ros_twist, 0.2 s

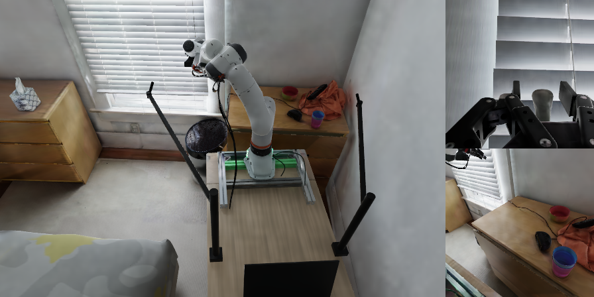R 717 365 317, 81 -8 -58, 9 100 -2, 49. Camera -1206 252 1310, 71 -2 -71, -3 -100 0

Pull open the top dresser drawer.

twist: {linear: {x: 0.000, y: 0.002, z: 0.001}, angular: {x: -0.01, y: -0.02, z: 0.00}}
gripper: {position: 0.053}
